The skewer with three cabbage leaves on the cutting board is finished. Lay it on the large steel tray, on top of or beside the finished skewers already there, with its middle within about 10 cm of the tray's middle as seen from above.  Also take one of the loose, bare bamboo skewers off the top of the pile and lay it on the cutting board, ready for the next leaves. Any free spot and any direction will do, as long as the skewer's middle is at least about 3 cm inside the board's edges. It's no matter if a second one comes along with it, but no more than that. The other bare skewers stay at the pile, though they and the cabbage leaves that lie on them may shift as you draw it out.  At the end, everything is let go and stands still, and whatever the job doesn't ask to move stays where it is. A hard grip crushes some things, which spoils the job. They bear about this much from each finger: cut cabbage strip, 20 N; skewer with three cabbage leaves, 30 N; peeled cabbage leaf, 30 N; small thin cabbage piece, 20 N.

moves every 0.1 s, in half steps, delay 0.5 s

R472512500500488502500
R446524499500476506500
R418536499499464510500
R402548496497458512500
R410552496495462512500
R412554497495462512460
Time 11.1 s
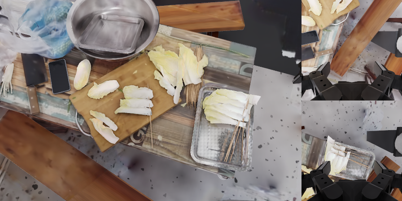C569 R596644305500600496508496400085e606556190 L407639292500600501507501400085e414557173

R412556499493462512460
R420550499493464512460
R414552499493464512460
R410552498493462512473
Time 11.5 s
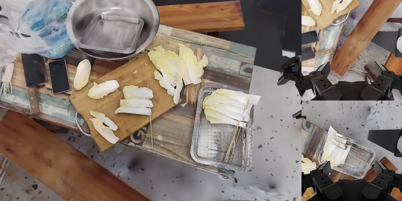C569 R588645305498600497521498402085e608556190 L407639292500600501507501400085e414557173

R418548499493464512485
R414550501491462511500
R410550500491462511500
R416544505491464511500
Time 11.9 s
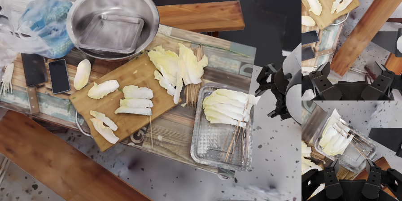C569 R576651304495600495538498408053e610554196 L407639292500600501507501400085e414557173

R410544504491464509500
R405546506489462509500
R411544507489464509500
R407546506489464509500
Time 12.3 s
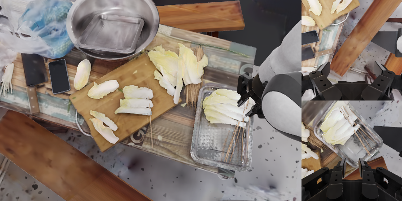C569 R565657303492599493554498416026e610552203 L407639292500600501507501400085e414557173

R405550506489462509500
R414546505489464509500
R408548504487464509500
R406550504487462509500
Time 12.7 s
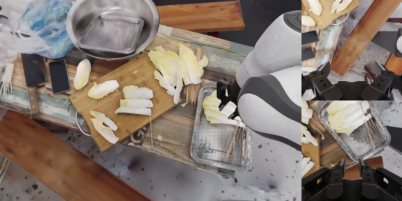C569 R552662303490599489569498428026e607549213 L407639292500600501507501400085e414557173

R411546507490466507500
R407548506488464507500
R404550504488462507500
R410548502488466507500
